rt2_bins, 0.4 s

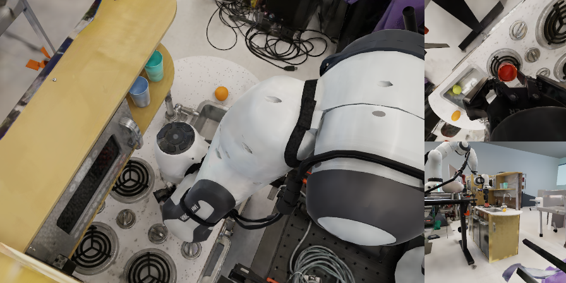R 556 27 78, 2 0 -100, 57 82 1, 55. Camera 346 291 1045, 20 -40 -89, -89 -45 0

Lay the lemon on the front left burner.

0 126 101 145 125 132 134 98
